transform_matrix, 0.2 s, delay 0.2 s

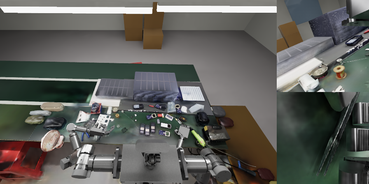R 359 -405 -25, 20 -12 -97, -54 81 -21, 5, tips -60 -82 121, -61 -98 122, -33 -101 108, -6 -90 64. L 362 426 119, 94 0 -35, 0 -100 1, 129, tips -62 47 147, -95 192 126, -74 219 119, -11 105 32. Camera -84 59 1220, 62 1 -78, 1 -100 -1
right matrix: -0.818 -0.540 0.197 0.359 -0.567 0.815 -0.123 -0.405 -0.094 -0.213 -0.973 -0.025; gripper: 0.005; thumb: -0.060 -0.082 0.121; index: -0.061 -0.098 0.122; middle: -0.033 -0.101 0.108; ring: -0.006 -0.090 0.064
left matrix: 0.346 0.003 0.938 0.362 0.015 -1.000 -0.002 0.426 0.938 0.015 -0.346 0.119; gripper: 0.129; thumb: -0.062 0.047 0.147; index: -0.095 0.192 0.126; middle: -0.074 0.219 0.119; ring: -0.011 0.105 0.032

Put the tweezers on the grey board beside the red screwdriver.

right matrix: -0.820 -0.537 0.197 0.358 -0.564 0.816 -0.124 -0.405 -0.094 -0.213 -0.972 -0.024; gripper: 0.004
left matrix: 0.346 0.003 0.938 0.362 0.015 -1.000 -0.003 0.426 0.938 0.015 -0.346 0.119
